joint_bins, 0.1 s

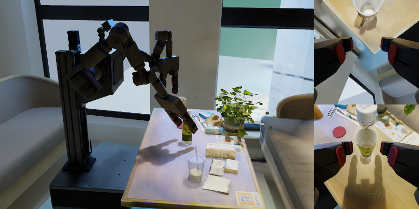R joints 38 84 103 106 104 12 -148, 525 -136 112, 42 43 -80, 71 -70 -1, 106. L joints -148 -62 125 -113 -73 132 -21, 383 423 137, 1 -2 -100, -71 -70 1, 106. Camera 517 -1776 850, -10 93 -34, 99 10 0

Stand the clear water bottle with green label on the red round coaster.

128 128 128 128 128 128 128 170 128 128 128 128 128 128 128 255
